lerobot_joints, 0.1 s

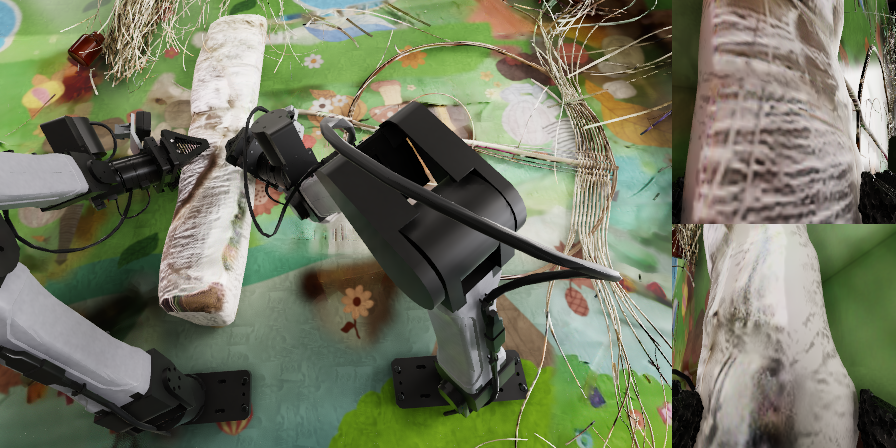R joints 35 121 59 32 -11 66, 416 122 43, 59 64 -50, -9 -56 -82, 77. L joints 21 117 59 -2 58 -14, 425 216 43, 54 -71 -46, -1 -55 84, 77. Camera 53 -42 579, 36 0 -93, -7 -100 -3
{"right_j1.pos": 35.3, "right_j2.pos": 121.1, "right_j3.pos": 58.9, "right_j4.pos": 32.1, "right_j5.pos": -10.9, "right_j6.pos": 66.3, "right_grip.pos": 82, "left_j1.pos": 20.7, "left_j2.pos": 116.9, "left_j3.pos": 58.7, "left_j4.pos": -1.6, "left_j5.pos": 58.1, "left_j6.pos": -14.1, "left_grip.pos": 82}

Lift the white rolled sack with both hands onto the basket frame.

{"right_j1.pos": 36.1, "right_j2.pos": 121.6, "right_j3.pos": 60.0, "right_j4.pos": 33.7, "right_j5.pos": -12.4, "right_j6.pos": 67.3, "right_grip.pos": 76, "left_j1.pos": 19.9, "left_j2.pos": 116.1, "left_j3.pos": 58.3, "left_j4.pos": -2.5, "left_j5.pos": 59.9, "left_j6.pos": -14.4, "left_grip.pos": 75}
